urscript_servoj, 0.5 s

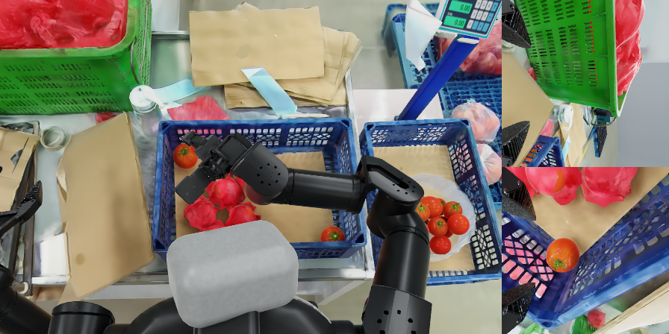R joints -66 -23 82 -111 33 36 68, 478 90 361, 39 35 -85, 56 65 52, 82. L joints 0 10 60 -137 -10 57 -88, 377 455 509, 90 -34 -26, -35 -94 1, 92. Camera 12 -26 1397, 38 -1 -92, -2 -100 1
servoj([-1.1603, -0.4095, 1.4290, -1.9329, 0.5778, 0.6275, 1.1820]) # right
rq_move(30) # right
servoj([0.0072, 0.1832, 1.0434, -2.3954, -0.1718, 1.0000, -1.5389]) # left
rq_move(0) # left

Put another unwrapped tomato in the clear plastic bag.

servoj([-1.1564, -0.3530, 1.4459, -1.8663, 0.5831, 0.6233, 1.1618]) # right
rq_move(28) # right
